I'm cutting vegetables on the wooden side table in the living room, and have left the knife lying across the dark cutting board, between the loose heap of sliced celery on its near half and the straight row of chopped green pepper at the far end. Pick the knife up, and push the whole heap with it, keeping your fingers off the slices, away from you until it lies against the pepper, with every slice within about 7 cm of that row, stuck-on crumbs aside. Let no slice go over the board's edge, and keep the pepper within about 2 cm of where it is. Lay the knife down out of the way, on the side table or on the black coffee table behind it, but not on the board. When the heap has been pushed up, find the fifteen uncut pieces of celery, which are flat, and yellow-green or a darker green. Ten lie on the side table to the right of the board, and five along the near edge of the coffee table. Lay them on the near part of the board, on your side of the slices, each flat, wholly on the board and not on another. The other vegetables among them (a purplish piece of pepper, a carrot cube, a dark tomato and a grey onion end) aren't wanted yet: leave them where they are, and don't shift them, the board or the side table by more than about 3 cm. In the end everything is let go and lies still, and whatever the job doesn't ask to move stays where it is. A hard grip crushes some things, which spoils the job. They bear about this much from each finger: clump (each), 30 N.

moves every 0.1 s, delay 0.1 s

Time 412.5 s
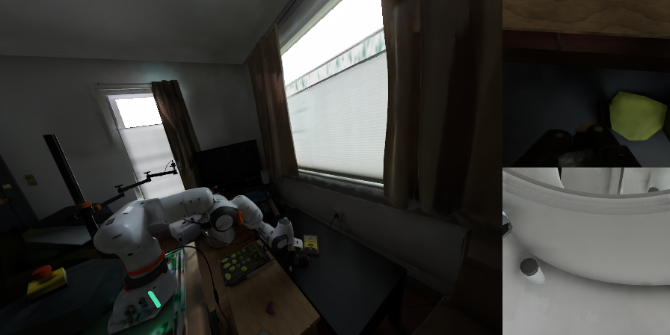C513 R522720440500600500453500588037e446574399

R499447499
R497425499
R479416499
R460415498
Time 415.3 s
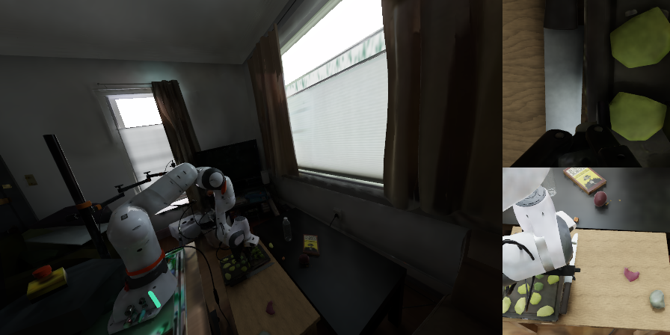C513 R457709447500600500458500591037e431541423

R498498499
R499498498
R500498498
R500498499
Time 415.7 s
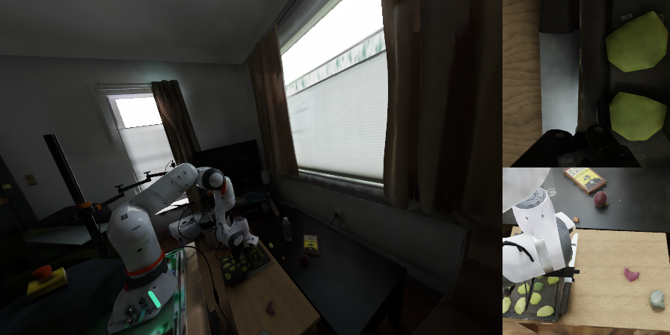C513 R456709447500600500459500591037e431542423

R500498499
R501498499
R501498499
R501498500
R500498500
R499498501
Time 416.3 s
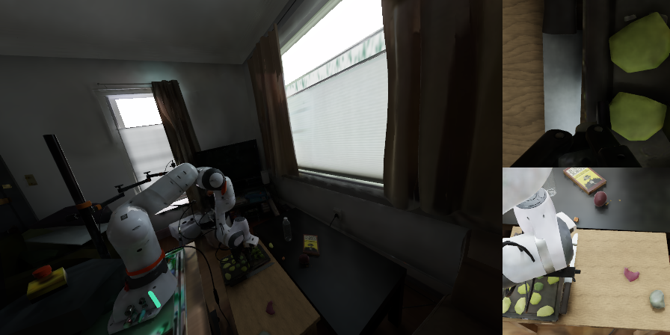C513 R457709447500600500458500591037e431541423

R499498501
hold
hold
hold
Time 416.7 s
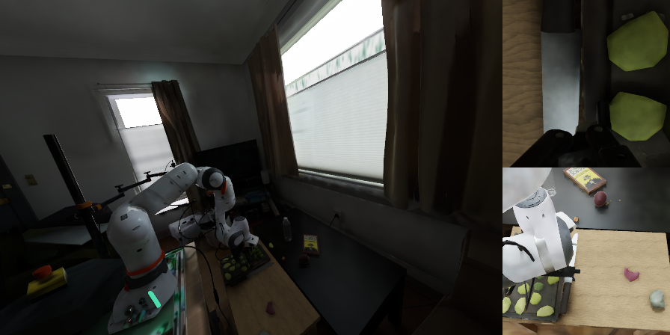C513 R456708447500600500458500591037e431541423

hold
hold
R500500499499500501514
R500500500499500501510
R500486500499500501510
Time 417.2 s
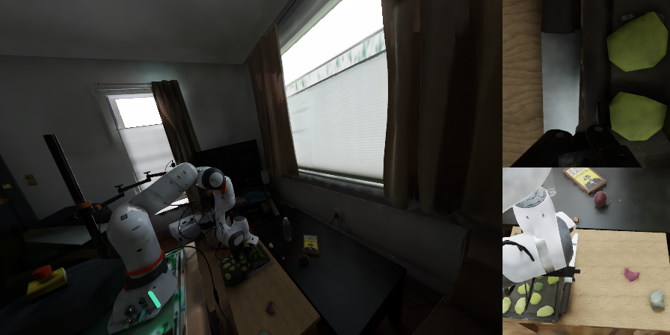C513 R456708447500600500458500591044e431540422

R500472500
R511452493
R522437486
R547448477
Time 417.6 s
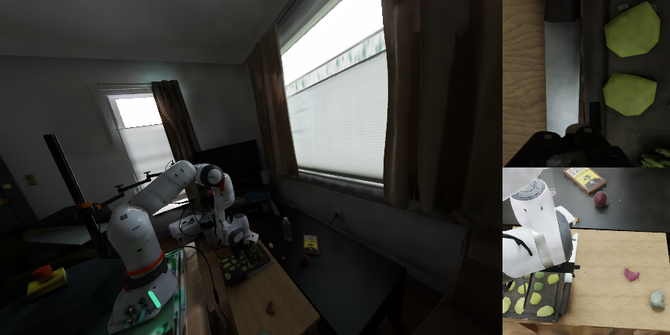C513 R458702448501600501459500591047e431535420

R567464471
R580484485
R586499503500499501500
R570524519
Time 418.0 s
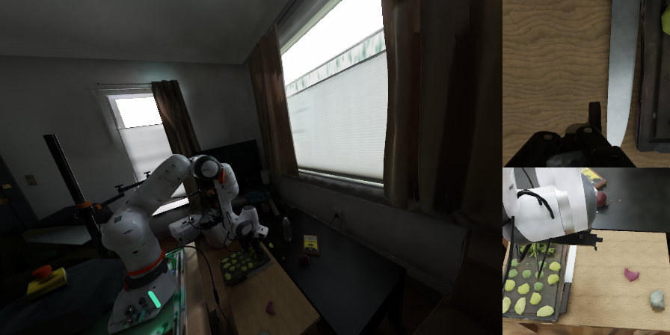C513 R481688439500600499461501592047e437527410

R552545527
R528561524
R513568518500497502500
R506560512
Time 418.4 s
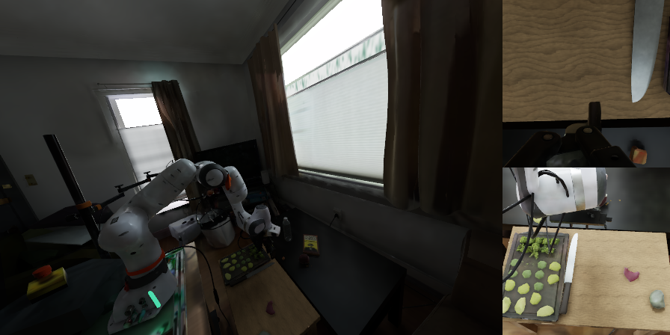C513 R493697443500600500461500592047e441536407

R505547509
R506531509
R507519509
R506512508
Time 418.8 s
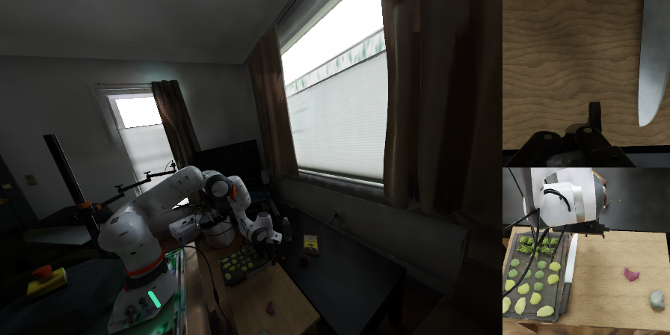C513 R493706444499600500461500592047e443546408

R504509507
R502509506
R500509505
R500509504
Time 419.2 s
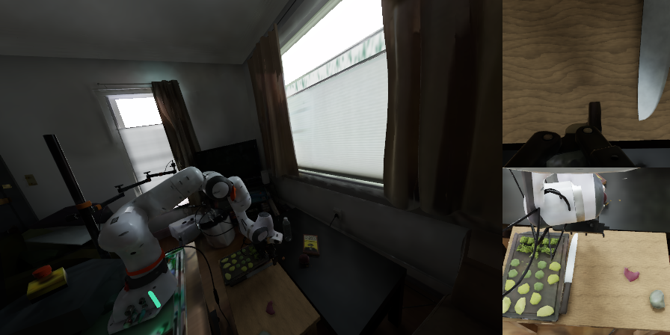C513 R494707445499600500460500592047e443547408

R500507503
R500505502
R500502502
hold
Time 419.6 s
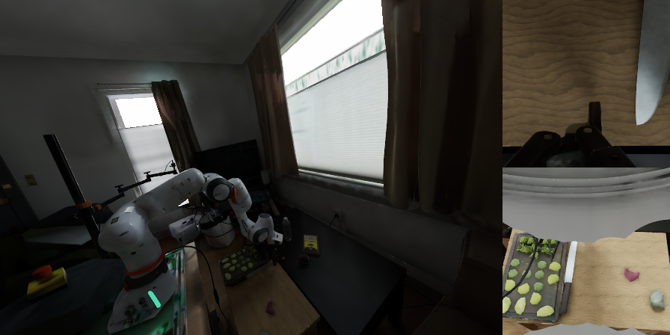C513 R494709446499600500459500591047e443549408

hold
R500498499
R500498498
R500498497
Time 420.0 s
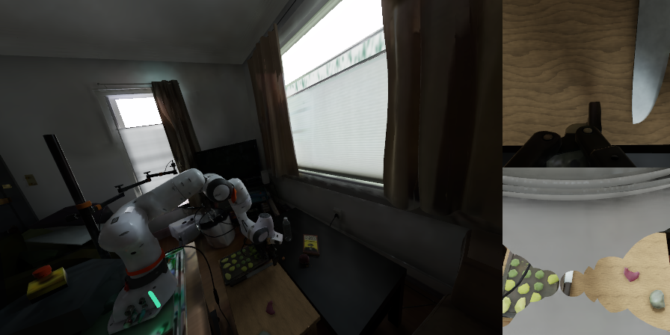C513 R494709446499600500459500591047e443550409

R500498497
R500498498
R499498499
R499498499
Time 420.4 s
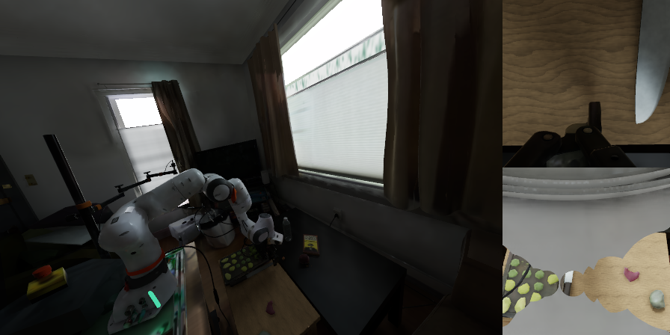C513 R494709445499600499459500591047e443550409

R499498499
R499498499
R499498499
R500504500
R501511501
R501515501
R502518502
R503517502
R504514503
R505511503
